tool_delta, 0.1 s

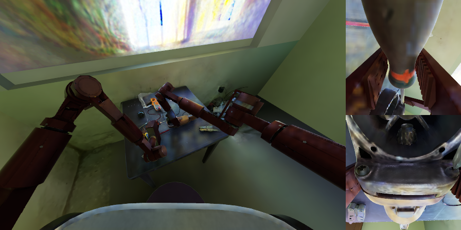R 14 606 477, 32 93 16, -38 -3 92, 76. L -133 593 437, -1 37 93, -16 -92 37, 26. Base. Camera 663, -2 74 67, 100 2 0

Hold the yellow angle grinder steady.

R503499499500502499459 L496500501501498500474
